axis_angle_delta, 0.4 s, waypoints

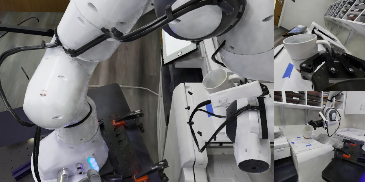R 548 20 171, 54 83 -14, 74 -40 54, 10. Camera -11 -460 839, 24 63 -74, 93 -36 0

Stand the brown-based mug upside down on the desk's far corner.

position: -6.3 3.7 2.2; rotation: -0.11 -0.67 0.73 42.2; gripper: 0.0
